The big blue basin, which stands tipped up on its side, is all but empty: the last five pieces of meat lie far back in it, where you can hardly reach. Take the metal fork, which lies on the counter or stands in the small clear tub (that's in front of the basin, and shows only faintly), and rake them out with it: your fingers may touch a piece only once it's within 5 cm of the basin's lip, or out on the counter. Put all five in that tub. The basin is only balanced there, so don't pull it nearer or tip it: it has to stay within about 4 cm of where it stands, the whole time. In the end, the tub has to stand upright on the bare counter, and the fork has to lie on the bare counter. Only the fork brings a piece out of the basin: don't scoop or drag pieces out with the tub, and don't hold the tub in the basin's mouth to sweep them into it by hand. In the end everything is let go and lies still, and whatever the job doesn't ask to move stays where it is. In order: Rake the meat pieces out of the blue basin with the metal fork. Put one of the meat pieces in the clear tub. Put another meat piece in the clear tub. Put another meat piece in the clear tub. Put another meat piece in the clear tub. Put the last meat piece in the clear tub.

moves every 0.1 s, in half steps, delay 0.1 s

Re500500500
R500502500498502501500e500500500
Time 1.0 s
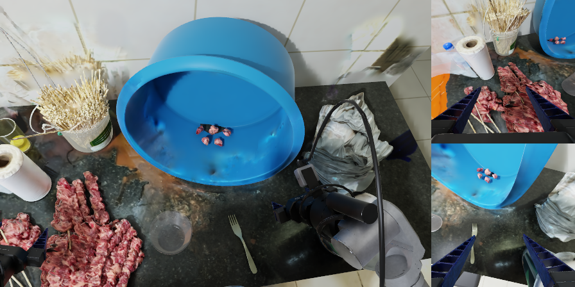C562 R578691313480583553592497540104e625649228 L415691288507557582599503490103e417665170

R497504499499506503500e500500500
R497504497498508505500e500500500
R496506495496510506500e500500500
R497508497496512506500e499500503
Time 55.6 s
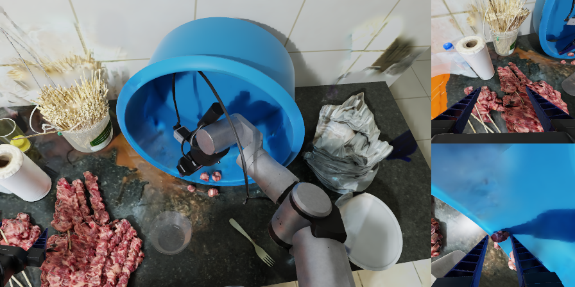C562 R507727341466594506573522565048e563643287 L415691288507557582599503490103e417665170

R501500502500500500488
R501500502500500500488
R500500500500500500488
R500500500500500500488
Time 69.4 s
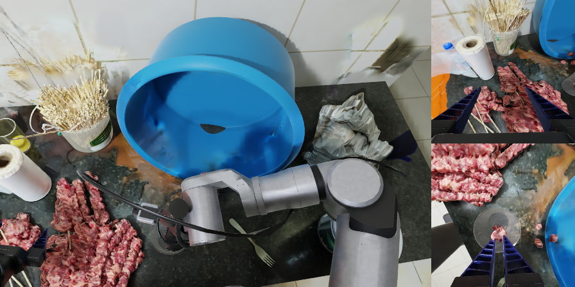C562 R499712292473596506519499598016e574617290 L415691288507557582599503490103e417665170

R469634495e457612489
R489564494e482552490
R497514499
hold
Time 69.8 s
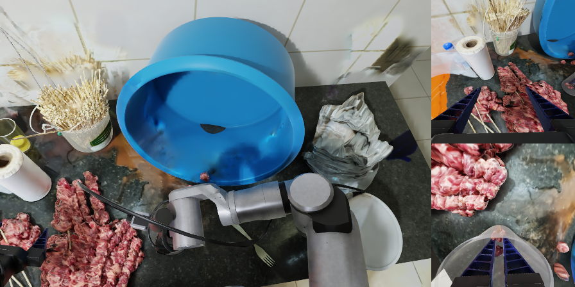C562 R494732292473596505520500598016e567634289 L415691288507557582599503490103e417665170

hold
hold
R499500498501500502514
R499500498501500502511
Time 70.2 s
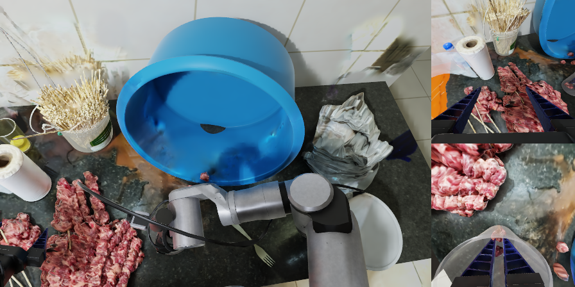C562 R493732292473596505520500598018e567634289 L415691288507557582599503490103e417665170

R500496500500500500507
R501492502
R502492504
R501496502
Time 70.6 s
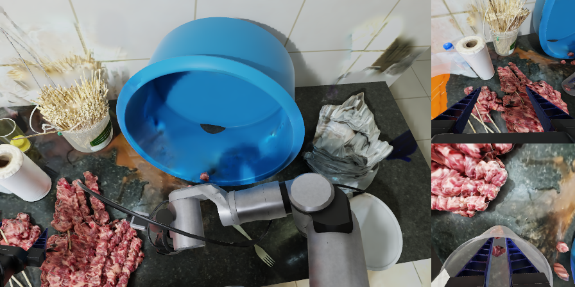C562 R493732292473596505520500598026e568633290 L415691288507557582599503490103e417665170

hold
hold
R509468505e511472504
R530400504e535414510
R547352496e554372504
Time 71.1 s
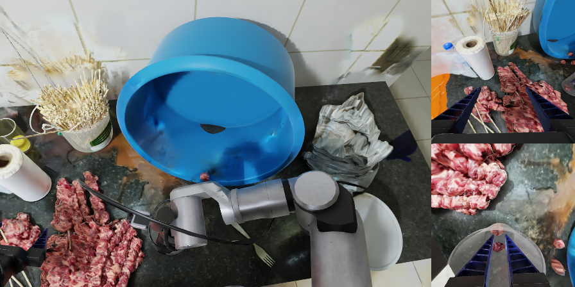C562 R495726292473596504520501598026e569629290 L415691288507557582599503490103e417665170

R537376490e544394495
R516446492e520452495
R505490497
hold
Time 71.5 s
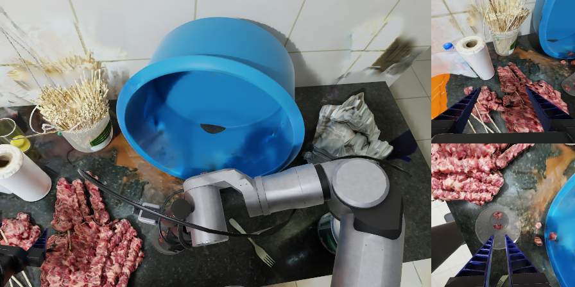C562 R501707291473596505520500598026e576613290 L415691288507557582599503490103e417665170

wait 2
R500500515500508500500e500504500
R500506553501526502500e503516501
R508514600502552504500e507532501
R526522633501572502500e511546499
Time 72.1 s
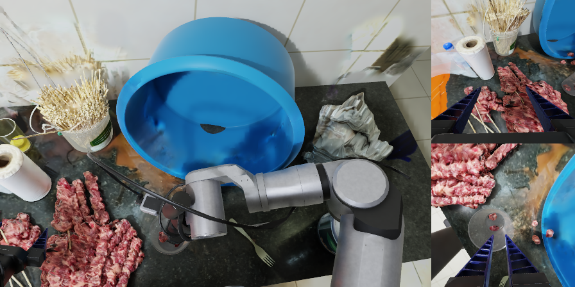C562 R502708299473596510533500594026e577615290 L415691288507557582599503490103e417665170

R552530646500584500500e512554497
R577538639498588501500e515554493
R590542615497580499500e516548492
R587538583497566497500e512540492
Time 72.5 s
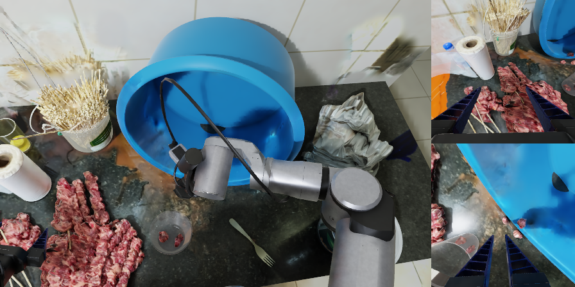C562 R514714327483596523581500559026e580624289 L415691288507557582599503490103e417665170

R558526546497542499500e506526495
R523512516498516501500e504510498
R505504502
hold
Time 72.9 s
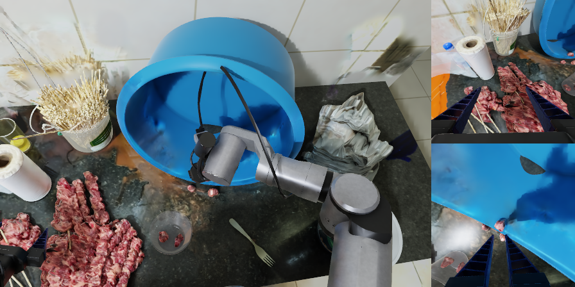C562 R523718335489596526593500537026e581629288 L415691288507557582599503490103e417665170

hold
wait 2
R499512503500500500512
R496524506500500500512
R495530504499500498507
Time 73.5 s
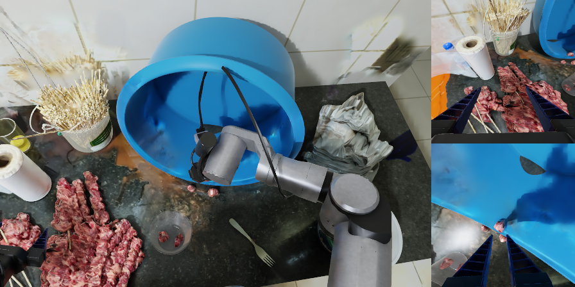C562 R523720336489596526593501537034e581630288 L415691288507557582599503490103e417665170

R497520503
R497518503
R496522506
R495524504
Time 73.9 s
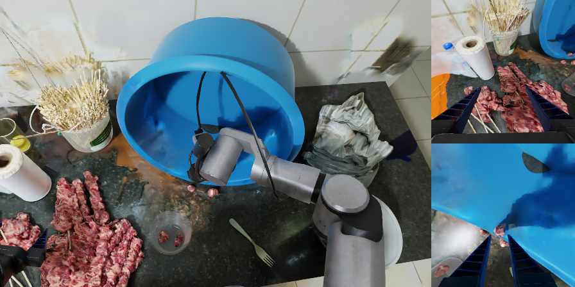C562 R522724337490596525593500537037e578632288 L415691288507557582599503490103e417665170

R497522503
R499516503
R499510503
R498504501501500502494
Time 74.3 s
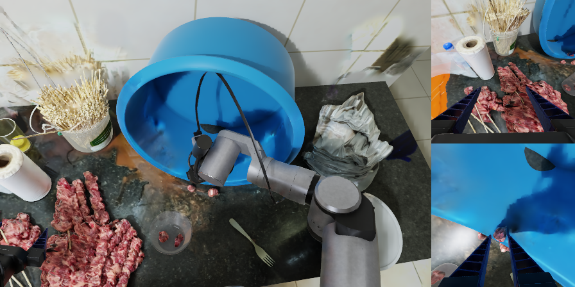C562 R522728338490596525593500537037e577634288 L415691288507557582599503490103e417665170

R497502499501500502494
R500502500500500500488
R500500500500500500488
R499500498500500500488
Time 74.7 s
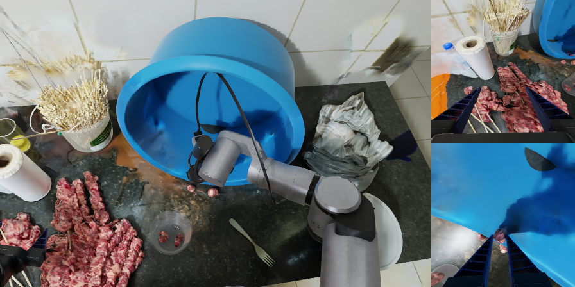C562 R522728338489596526593501537027e577635288 L415691288507557582599503490103e417665170

R499500498500500500488
R500500500500500500489
R500500500500500500490
R500500500500500500494
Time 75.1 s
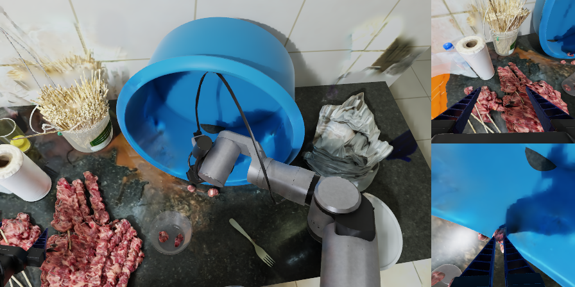C562 R522728338489596526593501537017e577635288 L415691288507557582599503490103e417665170

R500500500500500500494
R500500500500500500494
R500500500500500500504
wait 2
R501488497
R499478494
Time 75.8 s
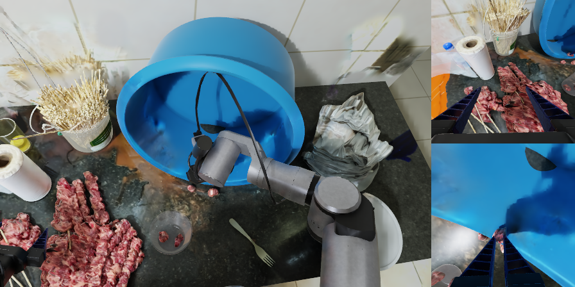C562 R522728337489596525593501537017e577634288 L415691288507557582599503490103e417665170

R497472495
R497472493
R497470493
R497472493
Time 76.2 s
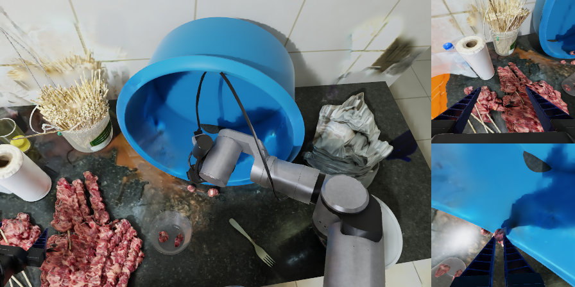C562 R522723336489596526593501537017e579632288 L415691288507557582599503490103e417665170

R497484497
R500494500
hold
hold
